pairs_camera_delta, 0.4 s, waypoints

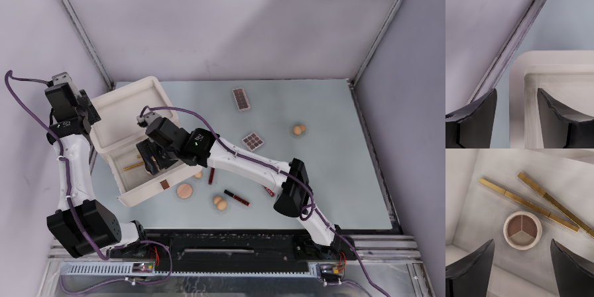R -206 39 833, -66 4 75, 64 -49 59, 62. L -446 -105 866, -41 -38 83, 87 -44 23, 44. Camera 949, -2 -51 -86

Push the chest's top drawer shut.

R: position x=+40 y=+11 z=-79 rotation rx=+12.5 ry=-0.5 rz=+8.4 grip=-5 | L: position x=+0 y=+0 z=+0 rotation rx=-0.1 ry=+0.0 rz=+0.0 grip=-1
